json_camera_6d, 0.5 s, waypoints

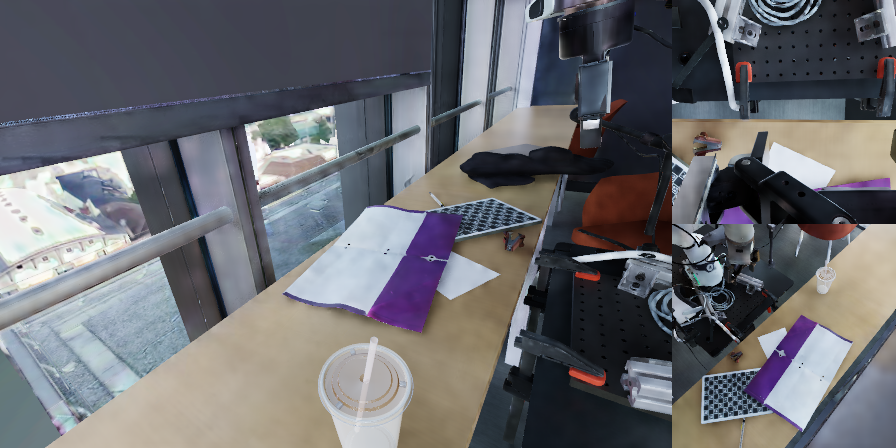R 359 -118 461, 23 91 34, -57 41 -71, 85. Camera 414, -9 -90 -42
{"arm": {"position": [0.359, -0.118, 0.461], "rotation": [0.788, 0.031, -0.615, -0.571, 0.414, -0.709], "gripper": 0.085}}

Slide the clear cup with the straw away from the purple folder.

{"arm": {"position": [0.321, -0.076, 0.457], "rotation": [0.879, 0.020, -0.477, -0.432, 0.459, -0.777], "gripper": 0.052}}
